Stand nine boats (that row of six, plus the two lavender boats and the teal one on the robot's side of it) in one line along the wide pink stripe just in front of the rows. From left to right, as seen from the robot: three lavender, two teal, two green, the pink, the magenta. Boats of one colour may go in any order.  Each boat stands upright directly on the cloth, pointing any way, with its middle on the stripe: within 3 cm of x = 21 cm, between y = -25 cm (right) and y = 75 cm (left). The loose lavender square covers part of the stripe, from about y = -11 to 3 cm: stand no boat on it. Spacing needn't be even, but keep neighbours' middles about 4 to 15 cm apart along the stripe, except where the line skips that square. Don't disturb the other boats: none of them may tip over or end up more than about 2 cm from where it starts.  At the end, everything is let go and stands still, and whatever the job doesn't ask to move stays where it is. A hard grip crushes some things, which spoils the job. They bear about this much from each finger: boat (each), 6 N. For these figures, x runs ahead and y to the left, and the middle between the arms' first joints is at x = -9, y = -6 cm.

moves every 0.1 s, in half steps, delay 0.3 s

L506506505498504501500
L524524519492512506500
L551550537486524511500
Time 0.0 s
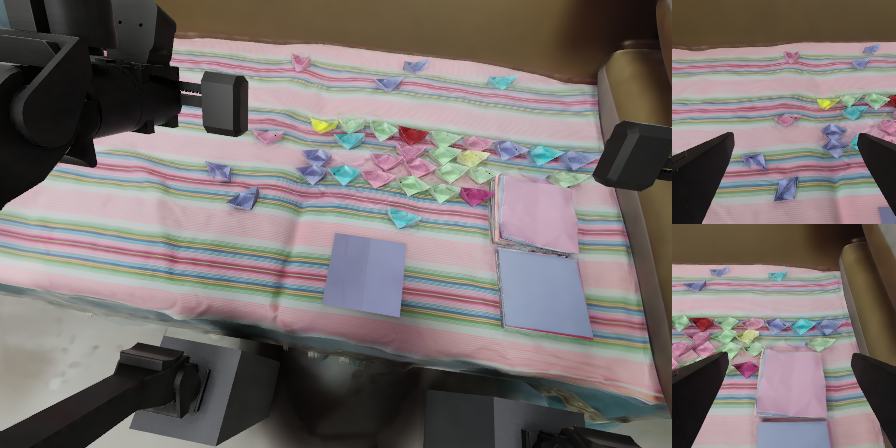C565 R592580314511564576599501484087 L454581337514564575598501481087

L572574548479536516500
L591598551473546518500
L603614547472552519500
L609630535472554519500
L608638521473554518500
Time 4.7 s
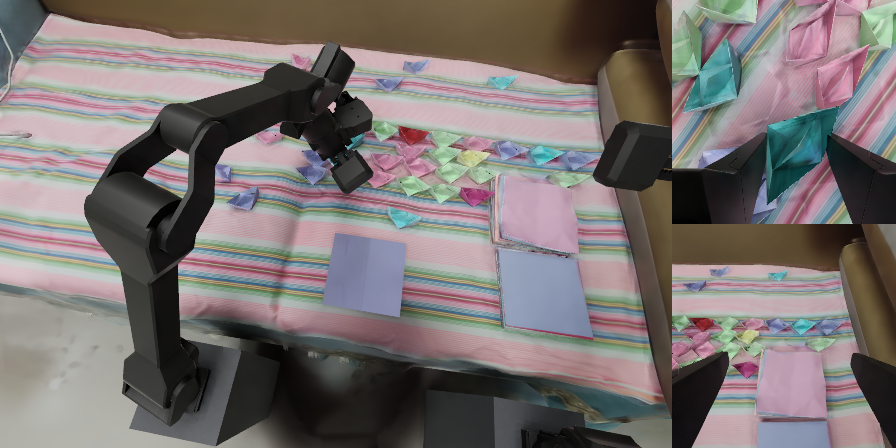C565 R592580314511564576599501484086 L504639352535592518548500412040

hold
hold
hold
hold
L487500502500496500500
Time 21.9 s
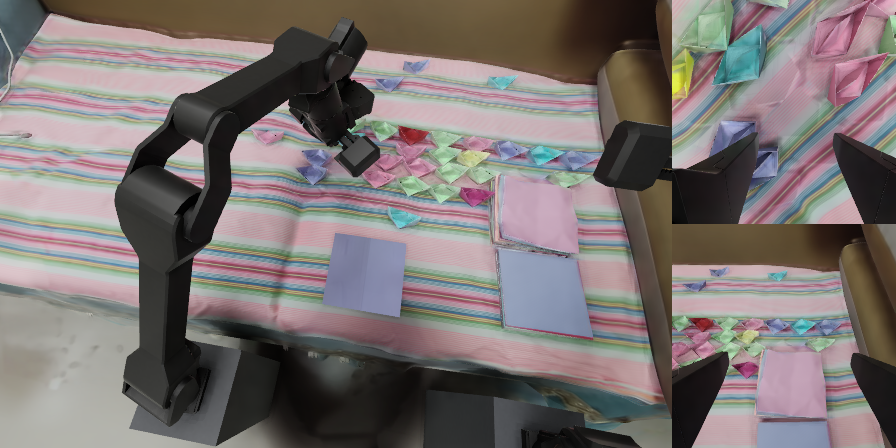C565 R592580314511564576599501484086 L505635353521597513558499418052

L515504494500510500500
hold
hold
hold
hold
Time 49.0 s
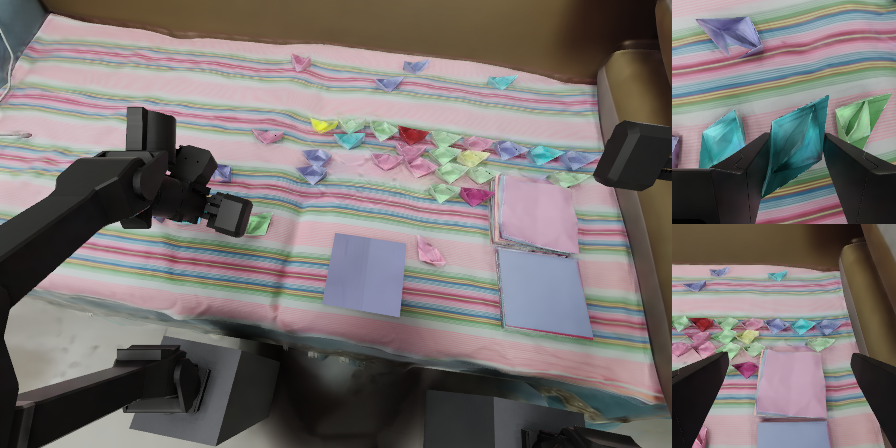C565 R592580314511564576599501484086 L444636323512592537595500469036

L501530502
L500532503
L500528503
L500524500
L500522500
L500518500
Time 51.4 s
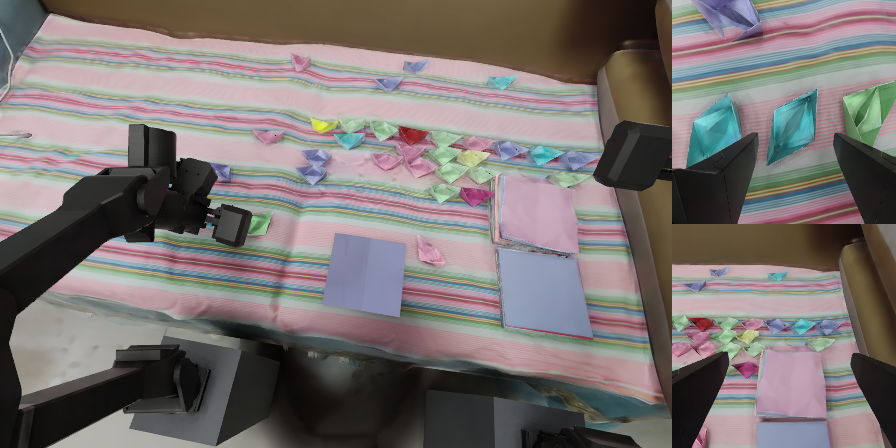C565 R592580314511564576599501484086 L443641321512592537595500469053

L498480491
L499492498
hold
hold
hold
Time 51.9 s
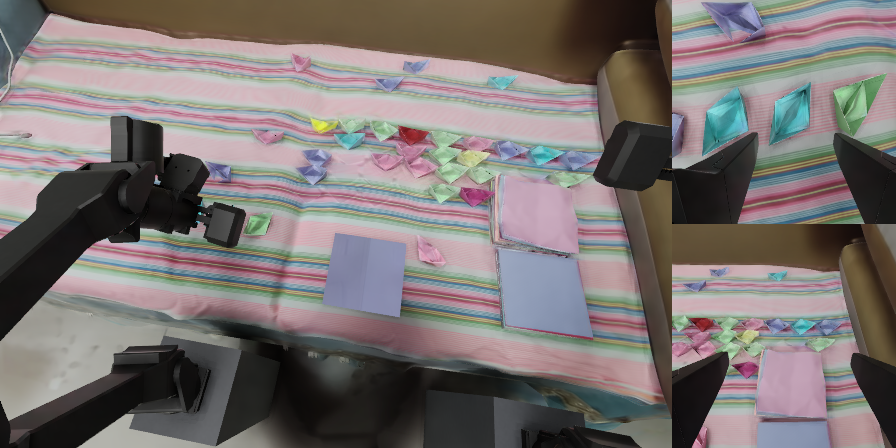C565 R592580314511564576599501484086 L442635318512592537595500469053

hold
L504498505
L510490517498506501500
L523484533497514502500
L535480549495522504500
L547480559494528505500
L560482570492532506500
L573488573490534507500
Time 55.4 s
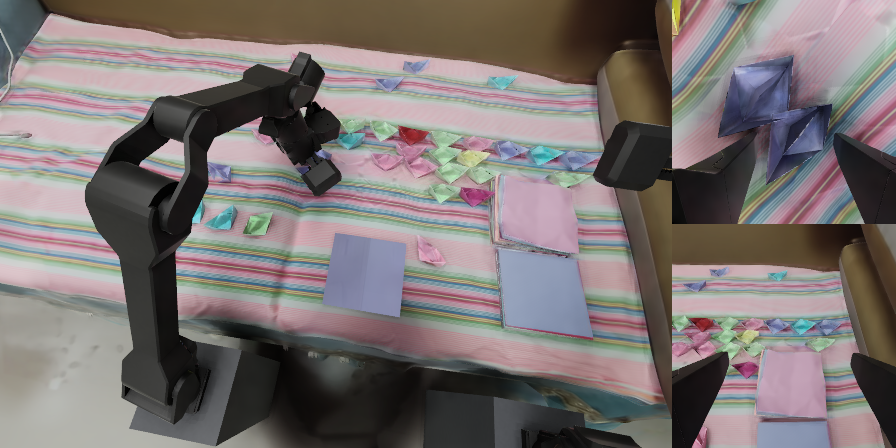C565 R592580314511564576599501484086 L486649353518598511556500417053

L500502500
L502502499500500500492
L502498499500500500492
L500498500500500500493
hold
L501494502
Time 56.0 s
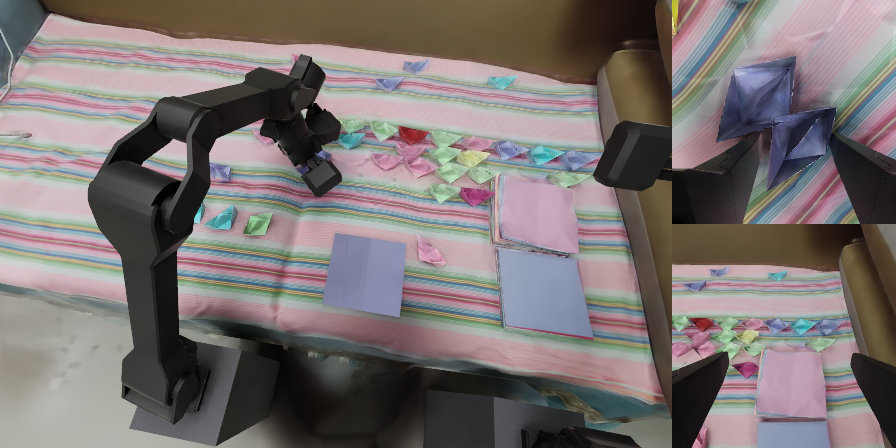C565 R592580314511564576599501484086 L486650353517598512556500417045

L500492500
L500480500
L502472499
L502468499
L500468500
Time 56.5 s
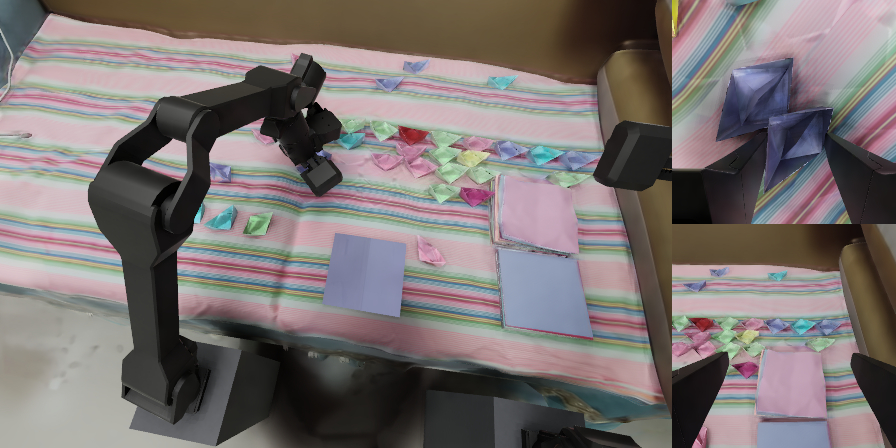C565 R592580314511564576599501484086 L486649353517598511556500417040

L500470500
L502468499
L500468497
L500468500
L500478500
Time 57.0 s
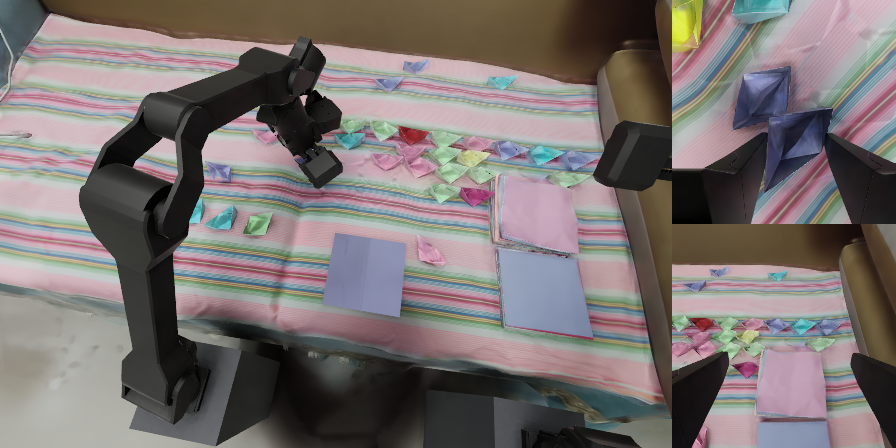C565 R592580314511564576599501484086 L486642353517598512556500417040

L502490499
hold
hold
hold
hold
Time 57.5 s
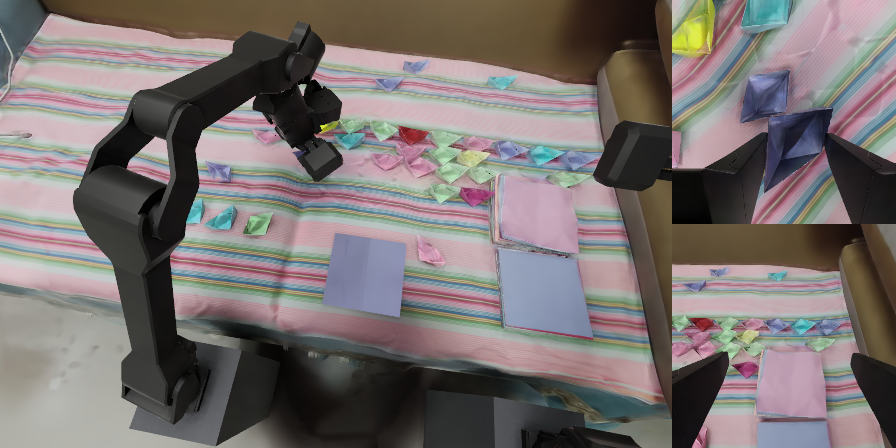C565 R592580314511564576599501484086 L486637353517598512556500417040

L494498502500496500500
L470500507498484501500
L442500513497468500500
L412500516497452500500
L388500517496440501500
L368500512496428501500
L354498503498420501500
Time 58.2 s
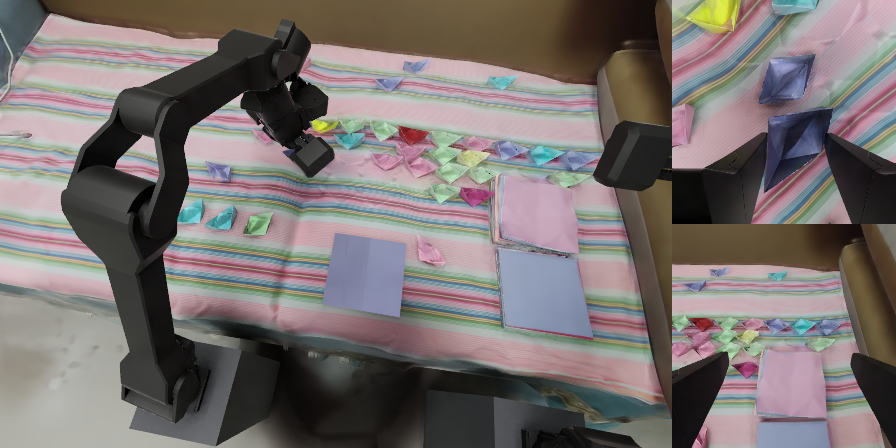C565 R592580314511564576599501484086 L479637354516598513567499426040

L343500491498412501500
L337500480497408500500
L339502466499408498500
L345502454500408500500
L356500446503410500500
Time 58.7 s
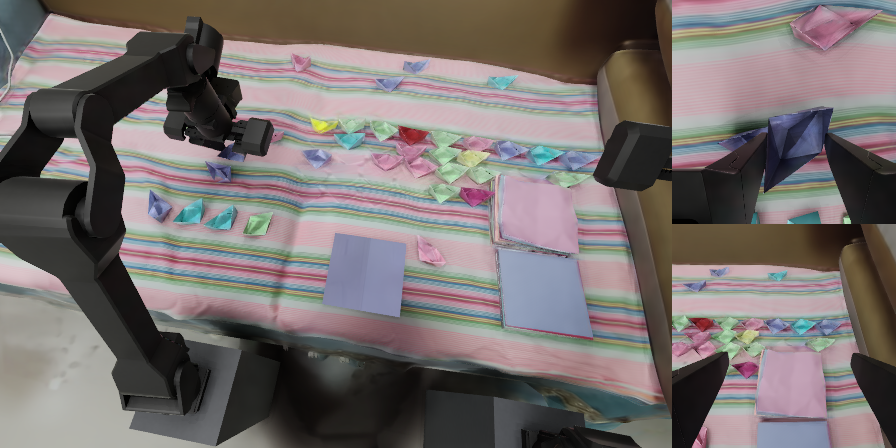C565 R592580314511564576599501484086 L444636355503598517599500484040

L371502439503416500500
L386502436503424500500
L406502438503432500500
L427500447504444502500
L449502459501460502500
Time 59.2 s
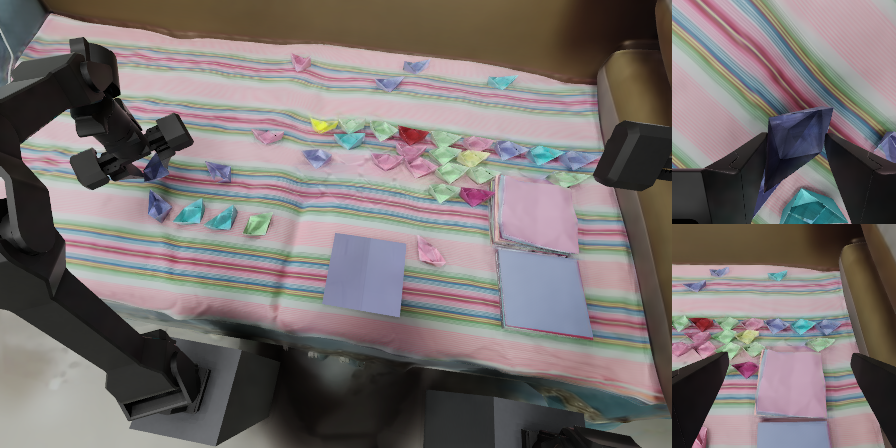C565 R592580314511564576599501484086 L407636342489598515581501558040

L468500474500476500500
L487498490500490500500
hold
hold
hold
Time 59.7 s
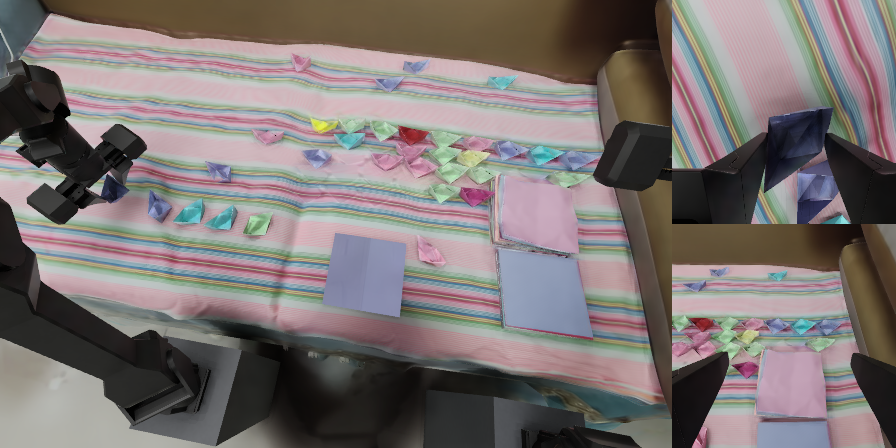C565 R592580314511564576599501484086 L393637332483598511555501584040

hold
L500512500
L500524503
L501532502
L501532502
L500530500
L498524501
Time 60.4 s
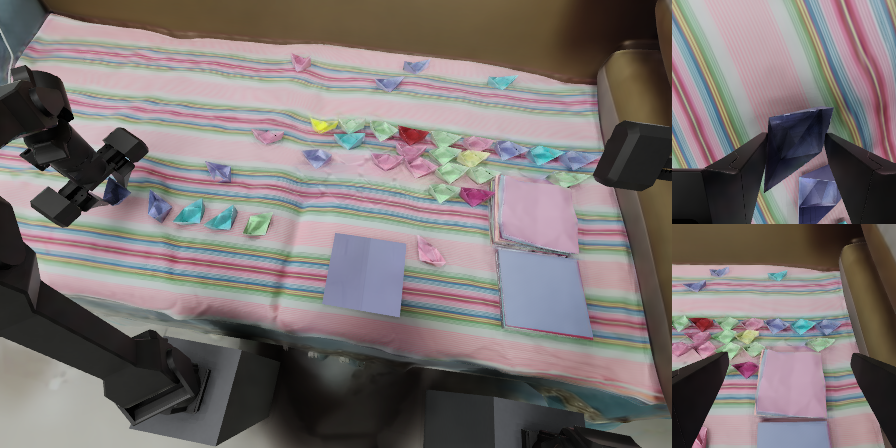C565 R592580314511564576599501484086 L393639332483598510554501584040

L500522500
L500518500
L500516500
L500508500500502500515
L500504500500500500515
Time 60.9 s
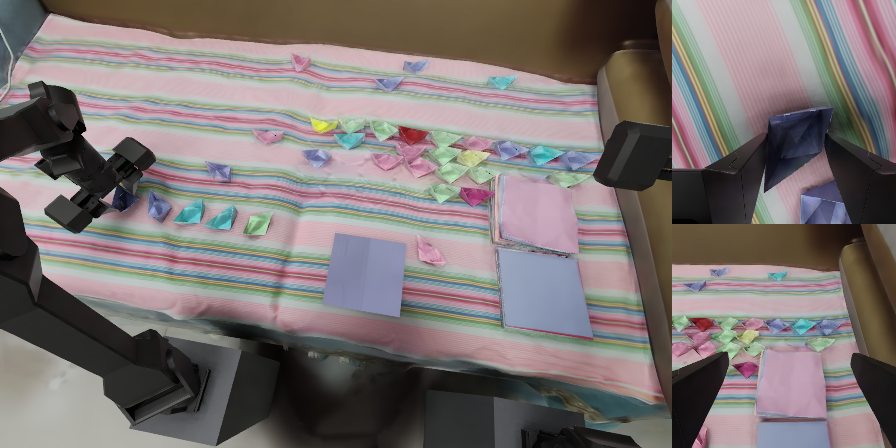C565 R592580314511564576599501484086 L393646332483598510554501584040

L501500502501500502505
hold
hold
hold
hold
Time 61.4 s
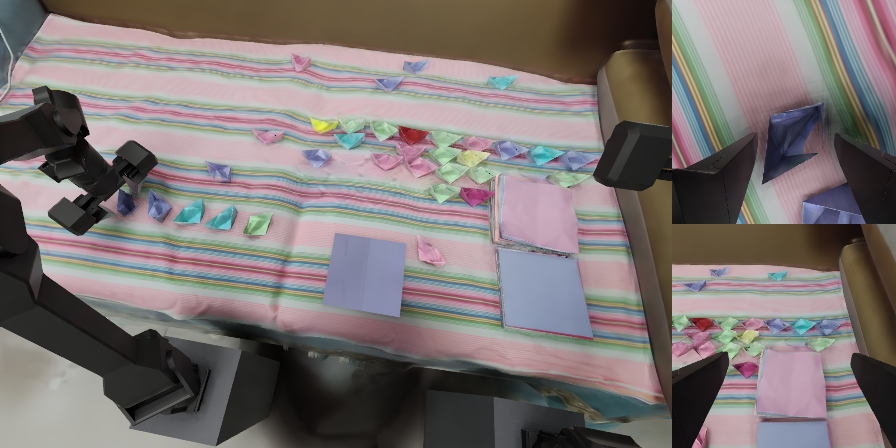C565 R592580314511564576599501484086 L393647332482598511554501584054

L500494500
L502490499
L503480498
L506476495
L506472495
L506472495
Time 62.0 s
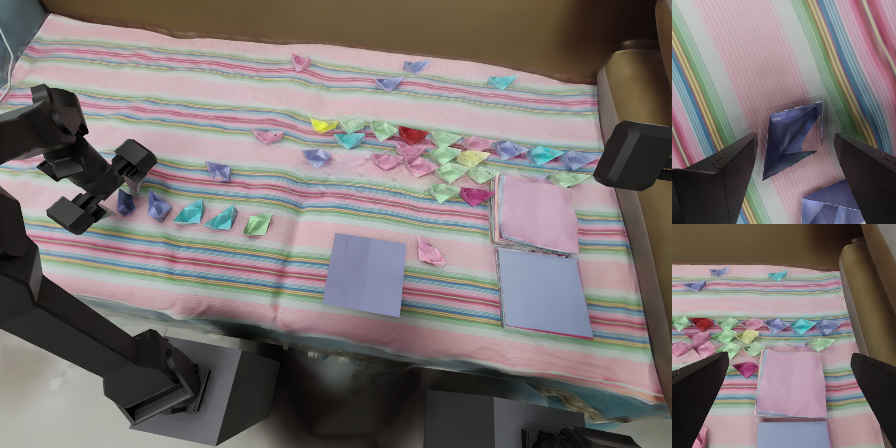C565 R592580314511564576599501484086 L394646331482598511555501584054

L505470496
L505472496
L506472495
L506472495
L506482498
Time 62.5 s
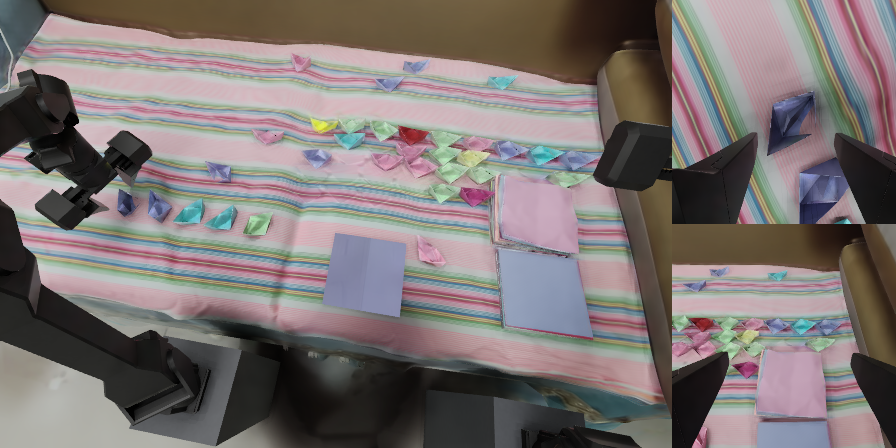C565 R592580314511564576599501484086 L395639331482598511555501584054

L502492499
hold
hold
hold
L517502512499508498500
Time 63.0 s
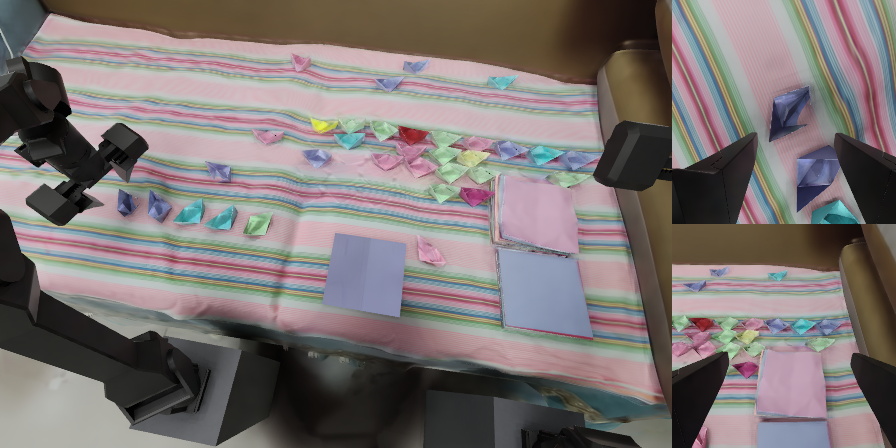C565 R592580314511564576599501484086 L396634330482598511555501584054

L558502544499528498500
L612506576500552500500
L658508589500570500500
L675508578500574500500
L659508555500564500500
L609506531500542500500
L544504512500516500500
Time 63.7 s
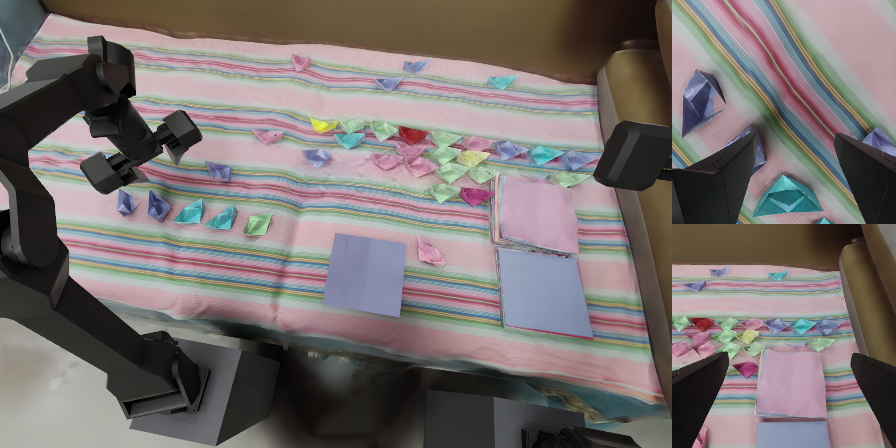C565 R592580314511564576599501484086 L419635344487598516581501558054

L507502502
hold
hold
hold
hold
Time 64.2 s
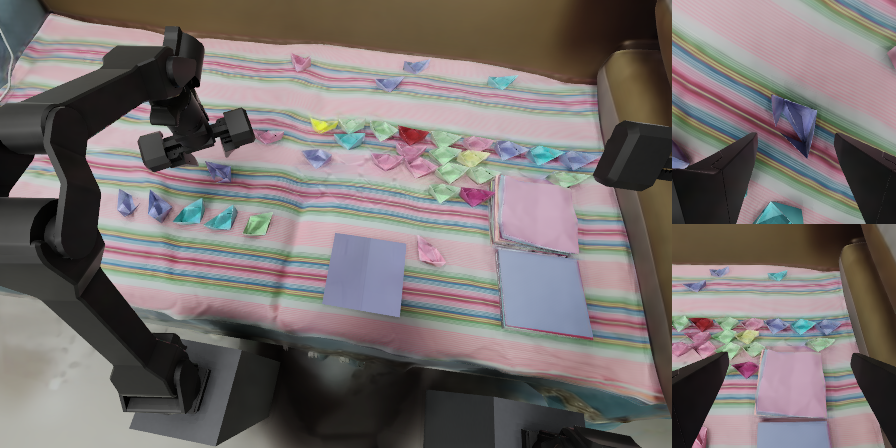C565 R592580314511564576599501484086 L437636350492598519593500536054

L502512503500508500500
L504524505500516500500
L504530505497520500500
L502520503497514500500
L498520504
L499524506
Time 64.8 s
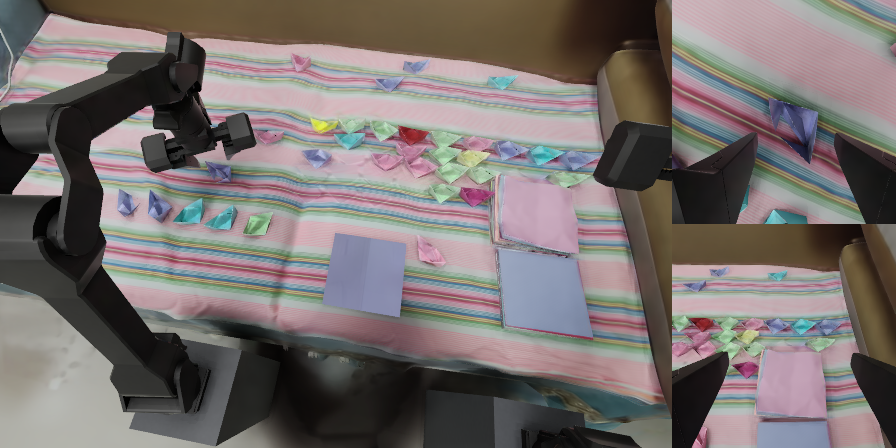C565 R592580314511564576599501484086 L437639351493598519595500530054

L499530506
L498530507
L499526506
L500520503
L500518503
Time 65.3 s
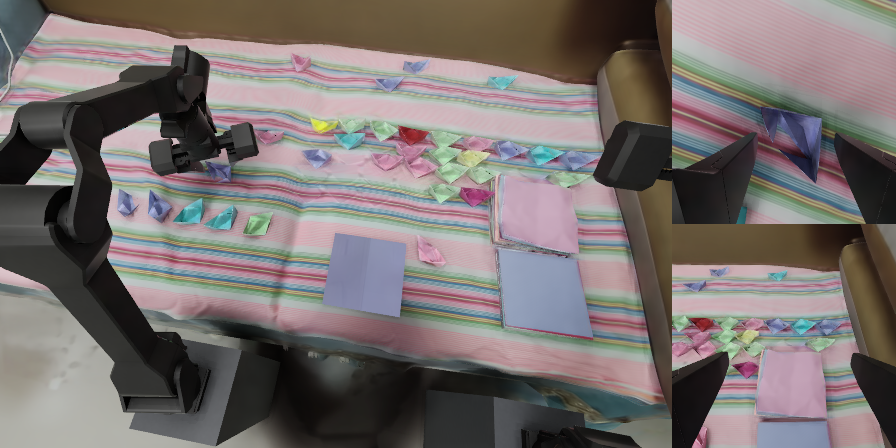C565 R592580314511564576599501484086 L437645352495598519597500526054

L498512504
L498508504
hold
L500498500
L502496499500500500493
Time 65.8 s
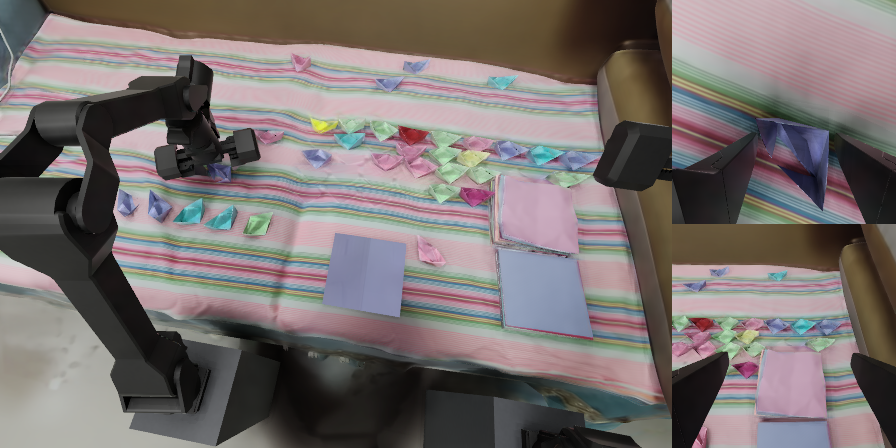C565 R592580314511564576599501484086 L437650353495598518597500526054

L500496500502500499493
L500494500502500499494
L500494500
L501492502
L501490502
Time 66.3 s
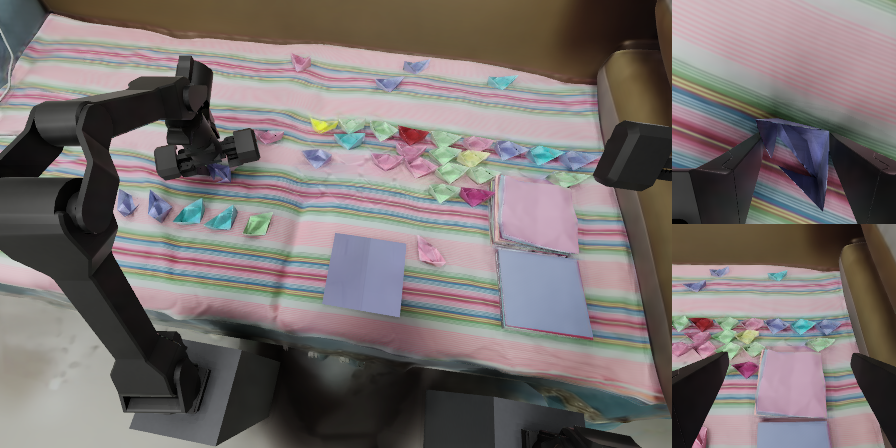C565 R592580314511564576599501484086 L437650353495598519597500526046

L500480500
L500472500
L500468500
L500470500
L500470500
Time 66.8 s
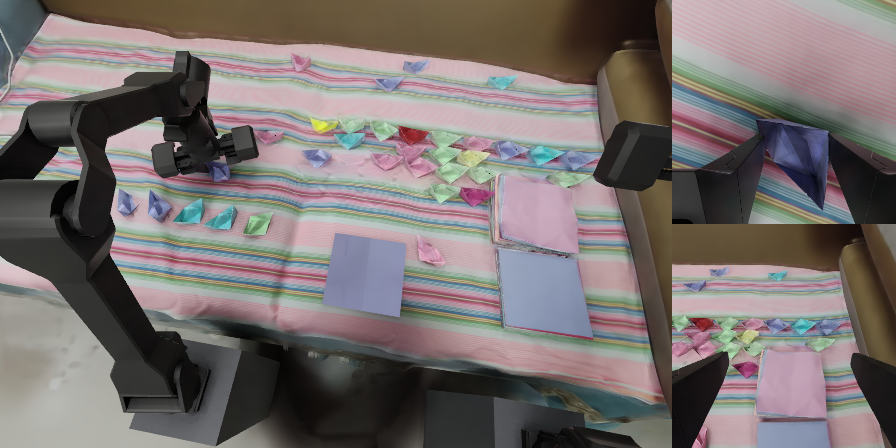C565 R592580314511564576599501484086 L437647353495598519597500526043

L502468499
L500468500
L500468500
L500478500
L500490500
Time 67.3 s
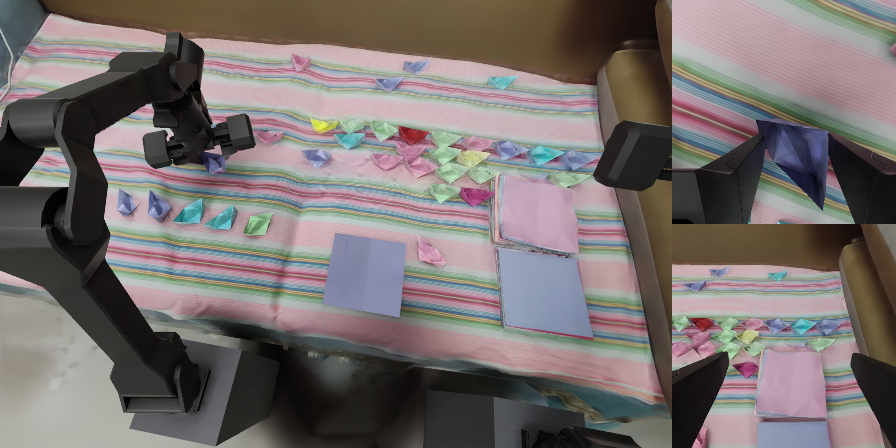C565 R592580314511564576599501484086 L437639353495598519597500526043

hold
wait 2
L487498502500492500500
L446500501499470498500
L394500495499442498500
L348502485499418498500
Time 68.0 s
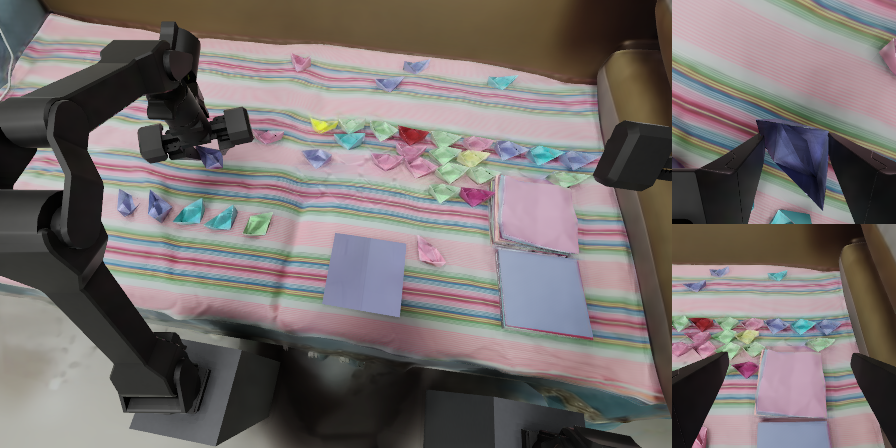C565 R592580314511564576599501484086 L437636353495598519597500526043

L325504467499402498500
L316504449500396500500
L323502436500398500500
L347502430501410502500
L382502437501428502500
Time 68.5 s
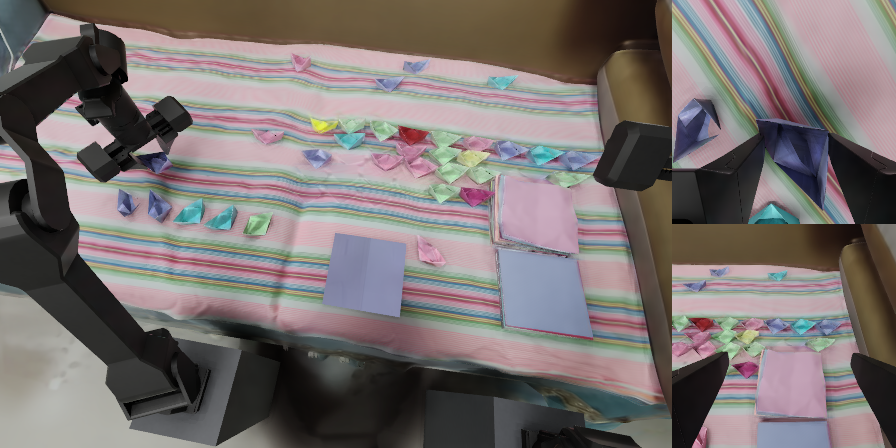C565 R592580314511564576599501484086 L405636348485598512563500577043

L429504456501456502500
L471502482500482500500
L498502497
hold
hold
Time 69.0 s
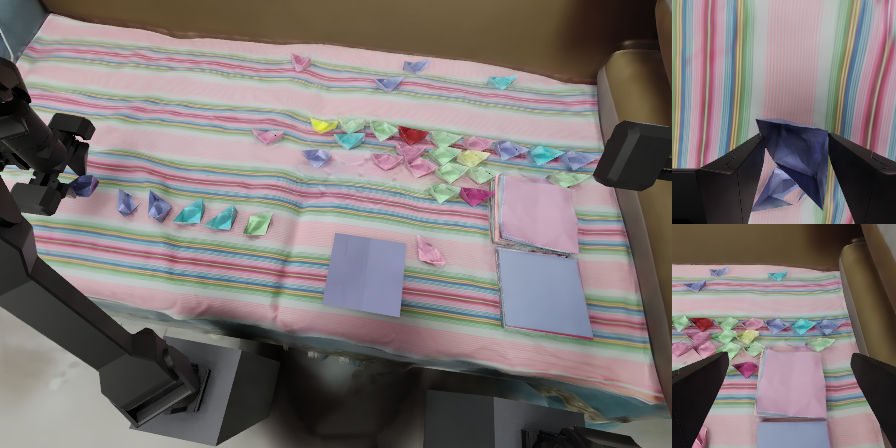C565 R592580314511564576599501484086 L376637334479598501507501600043

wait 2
L499512498
L500524500
L500530500
L500530500
L498528501
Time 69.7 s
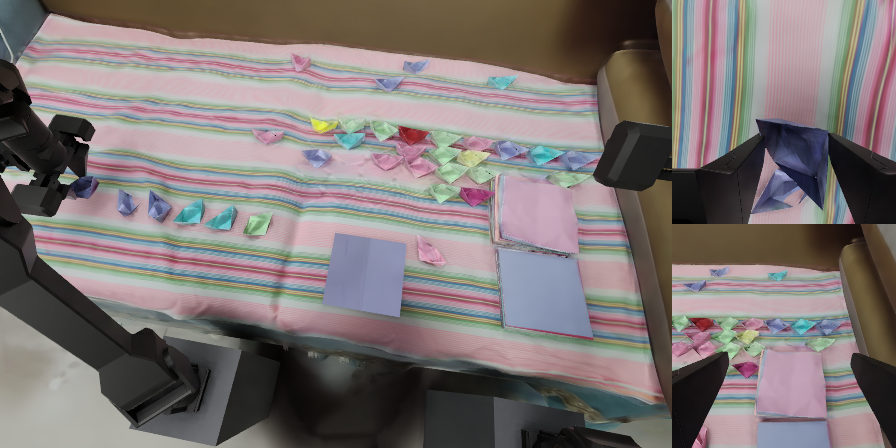C565 R592580314511564576599501484086 L376638334479598501507501600043

L498524501
L498522501
L500518500
L500514500
L500508500500500500513
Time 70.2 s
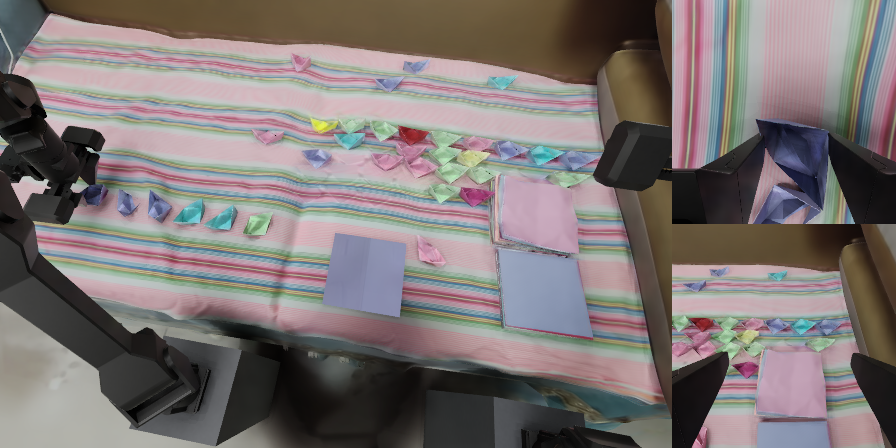C565 R592580314511564576599501484086 L376645334479598500507501600043

L500502500500500500513
L500500500500500500506
hold
hold
hold
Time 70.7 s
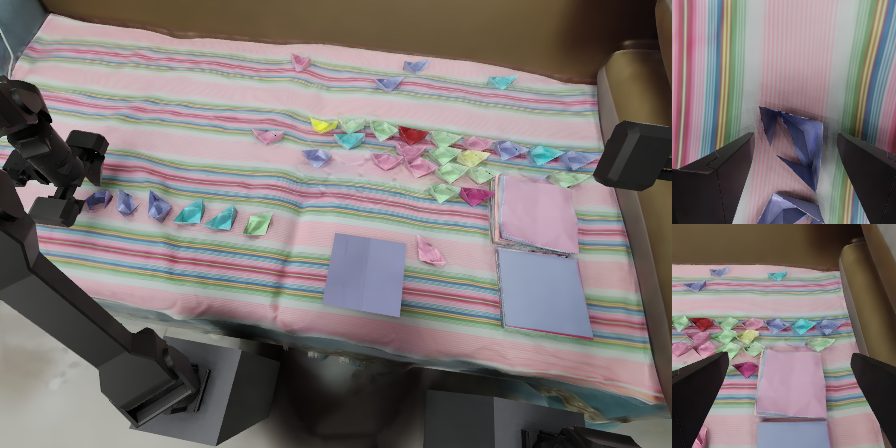C565 R592580314511564576599501484086 L376647334479598501507501600057

hold
L500494500
L502490499
L504480499
L507474500
L506470498
L507470500
L506470498
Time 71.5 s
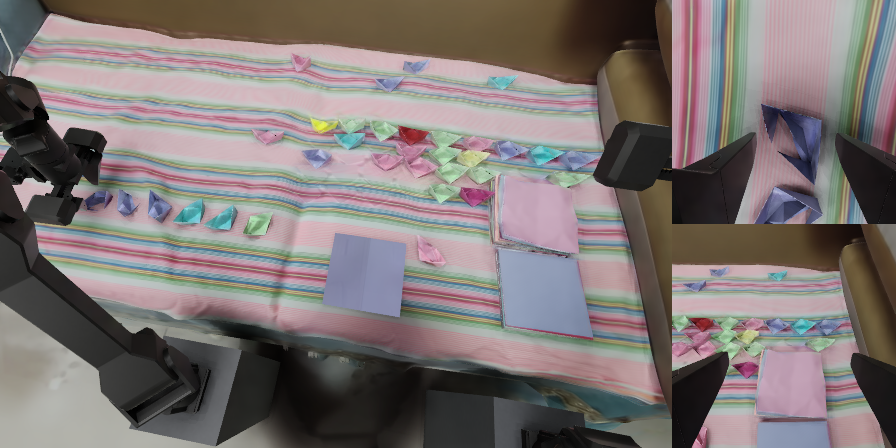C565 R592580314511564576599501484086 L376645334480598501507501600056

L506470498
L507470500
L506470498
L503478500
L502480499500500500530
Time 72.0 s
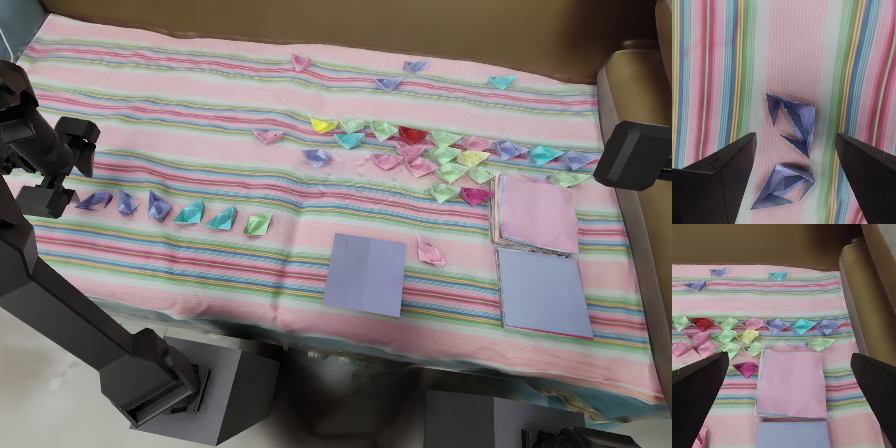C565 R592580314511564576599501484086 L378637334480598501507501600056

L502476499500500500530
L500468500500500500517
L500468500
L502468499
L500470497
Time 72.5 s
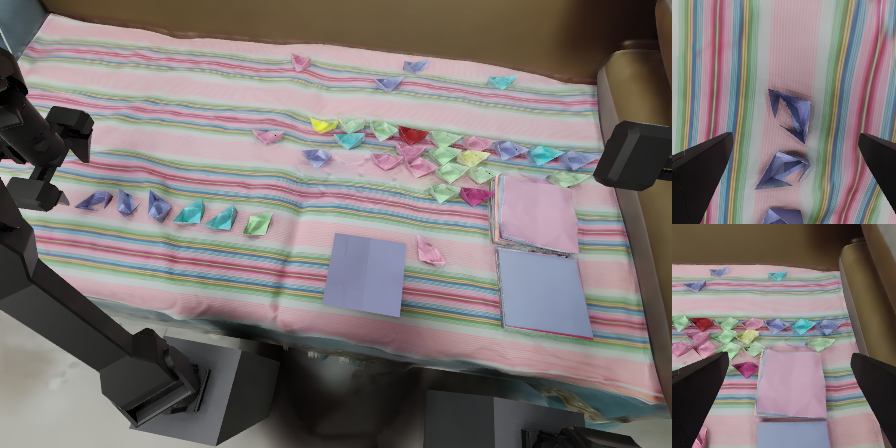C565 R592580314511564576599501484086 L379631334480598501507501600088

L502472499
L502484499
L500496500
hold
hold
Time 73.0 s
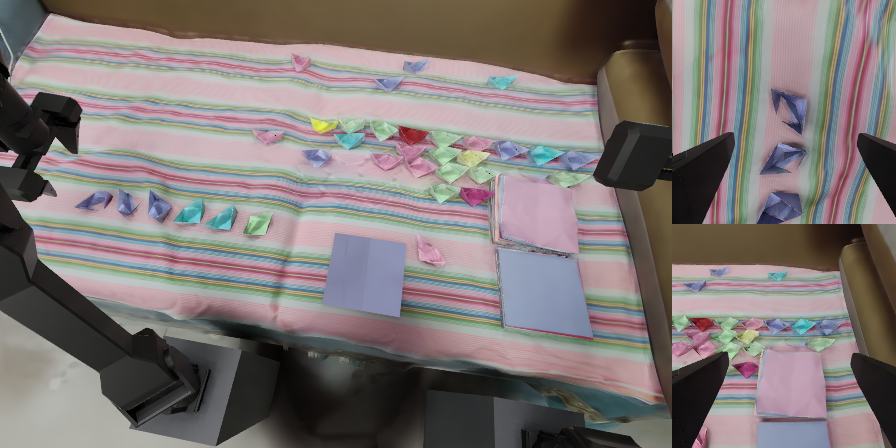C565 R592580314511564576599501484086 L379624334480598501507501600087

R500502503
R496506508496504505500
R490514517491508512500
R485520526488512517500
R481528534484516519500
R475536539483520520500
R470542543480524523500
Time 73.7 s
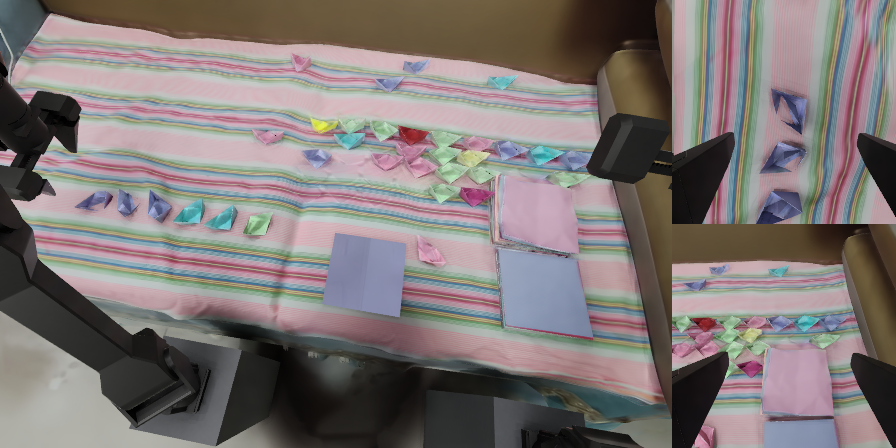C565 R591582316510567573598506481086 L379624334480598501507501600087

R462550546478526524500
R456556548477528523500
R452562549476532518500
R448568544476534515500
R445572539478534511500
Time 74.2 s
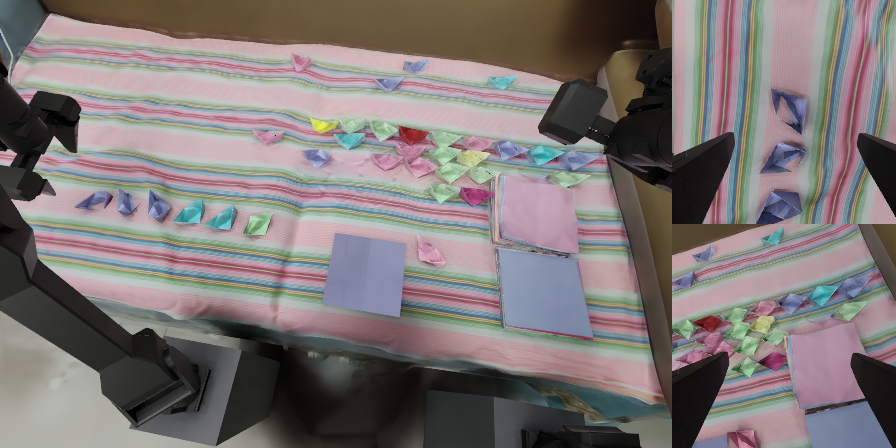C565 R583593327509581558590518461086 L379624334480598501507501600087

R441574535479534508500
R440576530480534503500
R443576523481534502500
R444572519484532499500
R448568511488530497500
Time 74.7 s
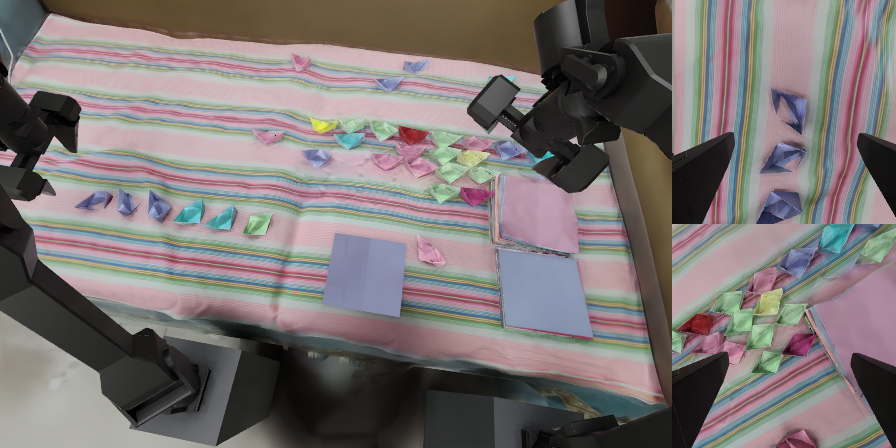C565 R569611336515592537572516433086 L379624334480598501507501600087

R455564507490526493500
R461556505492522493500
R470544503495516494500
R477532500496512495500
R487518500498508497500
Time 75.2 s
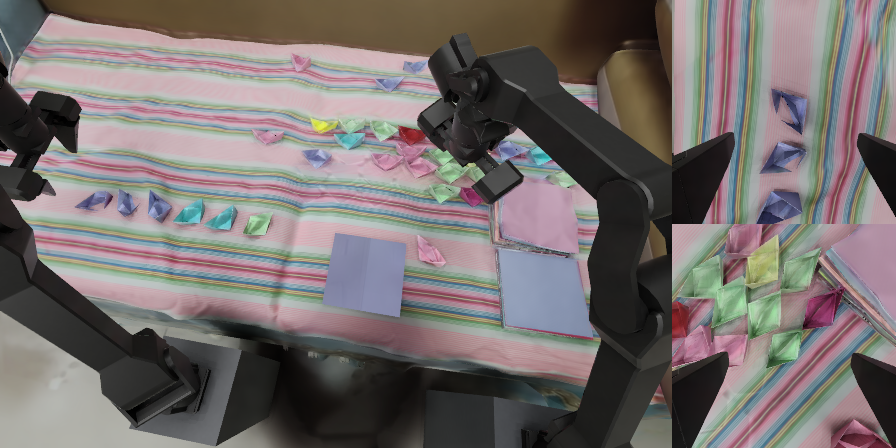C565 R555628339525594521553504415086 L379624334480598501507501600087

R496506501
R501500502
hold
hold
hold
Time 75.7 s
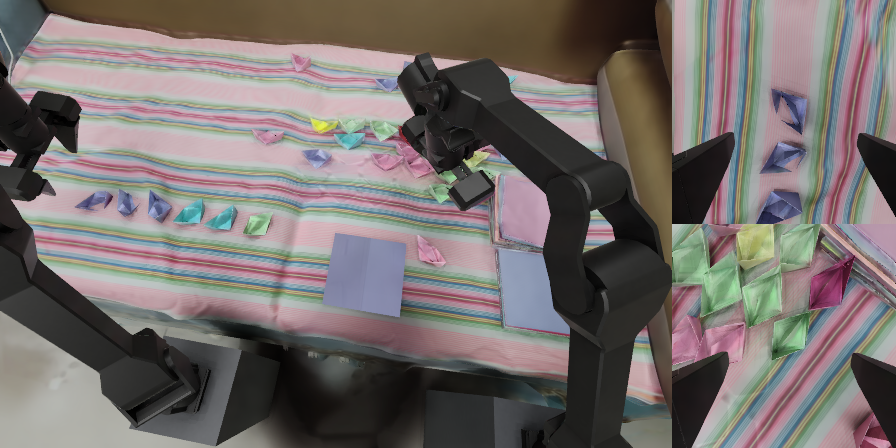C565 R551634339530594516546501411086 L379624334480598501507501600087

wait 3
R500512500500498500466
R504524499500498500466
R504530499500498500480
R504526499
R507526502
R506528505
R508528507
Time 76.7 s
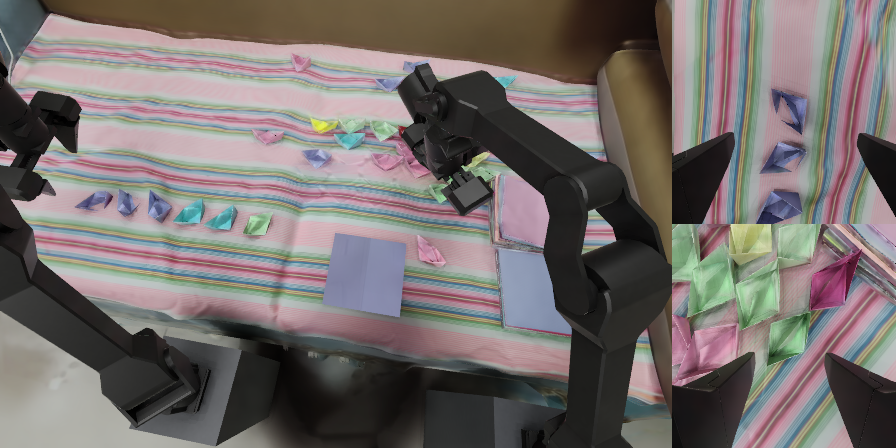C565 R552639339530594516547500412051 L379624334480598501507501600087

R506530505
R509528506
R508528507
R509522506
R505518504
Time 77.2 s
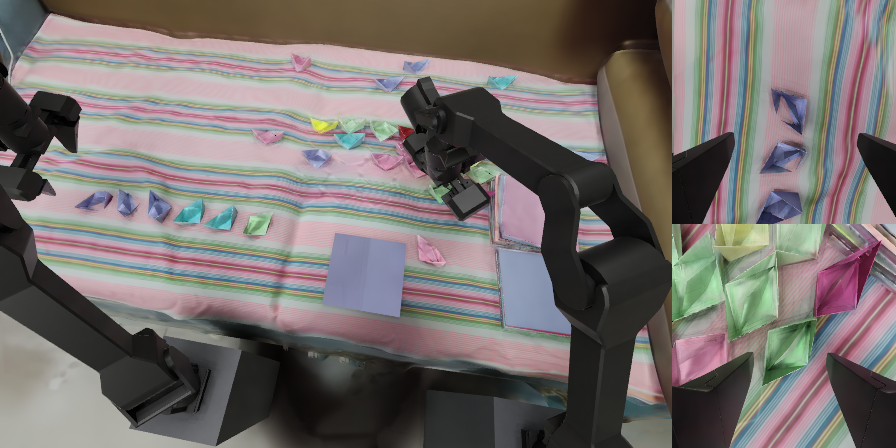C565 R554645340530594517548501412051 L379624334480598501507501600087

R502512503
R502510503
R501502502
R500496500
R499496498500498500490
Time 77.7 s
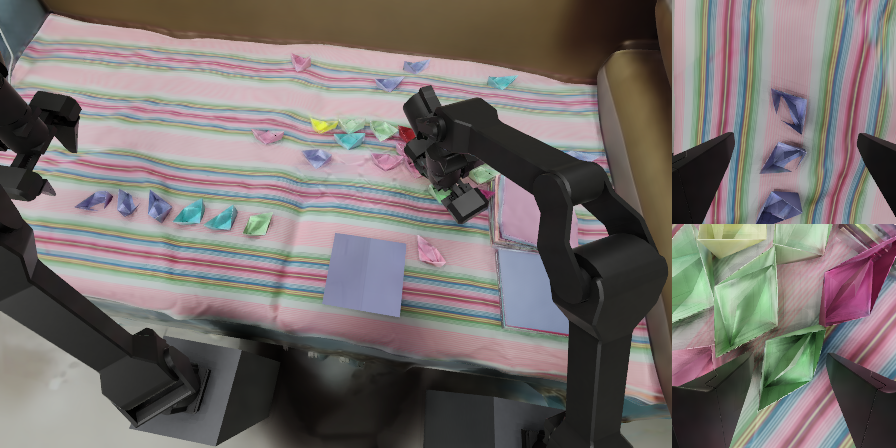C565 R556650341530594517548501412051 L379624334480598501507501600087

R498496501503498500490
R500496500501500502492
R500496500
R500492500
R498488501
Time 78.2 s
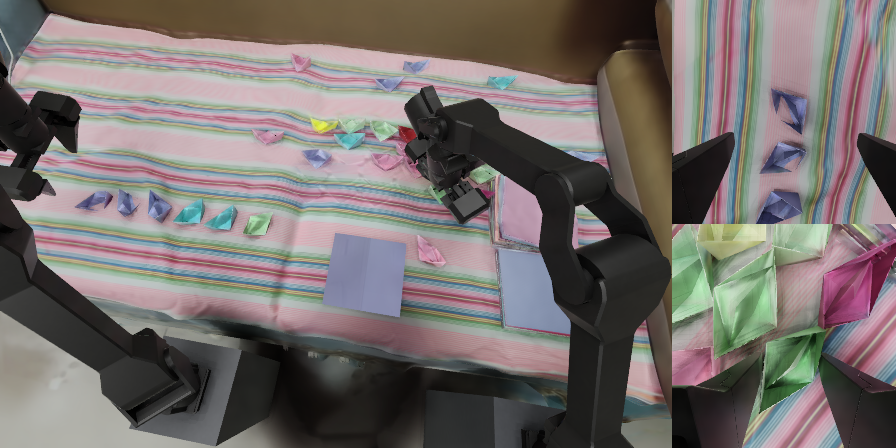C565 R556650341530594517548501412039 L379624334480598501507501600087

R498480501
R500472500
R500468500
R500468500
R498468501
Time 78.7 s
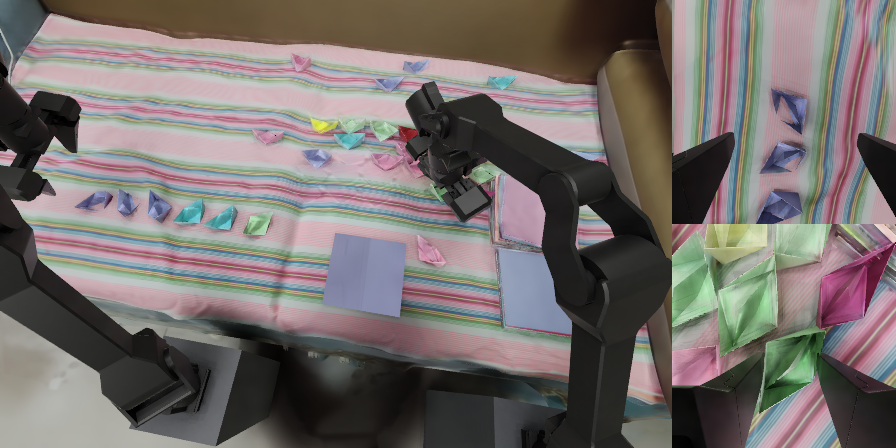C565 R556647341529594517548501412036 L379624334480598501507501600087

R498468501
R497468500
R500468500
R500478500
R500490500
